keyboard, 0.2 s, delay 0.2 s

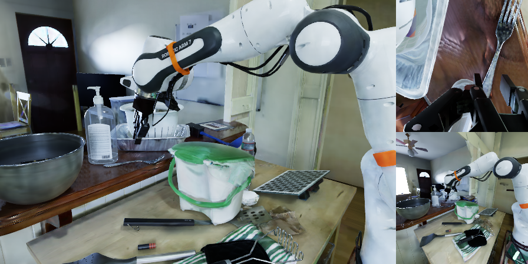R -205 265 842, -28 94 17, 35 27 -90, 30. Camera 518, 1 27 96, 100 -2 0

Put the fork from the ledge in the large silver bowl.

> x1
